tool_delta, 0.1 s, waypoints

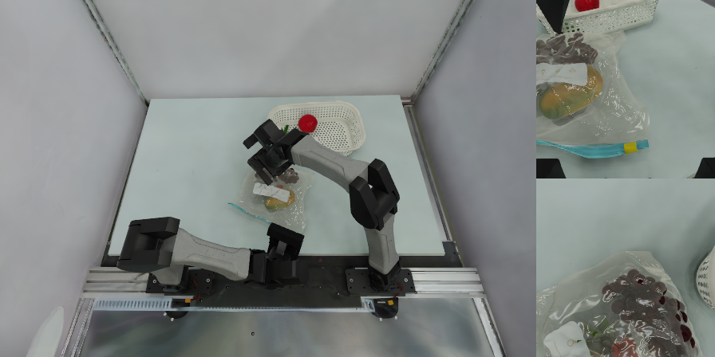R -5 851 501, -30 90 31, 70 -1 71, 73. L 31 883 274, 35 50 79, 91 1 -41, 37. Camera 955, -3 87 50, 100 3 0

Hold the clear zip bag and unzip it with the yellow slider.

R492498508502497498499 L493495501500498502499
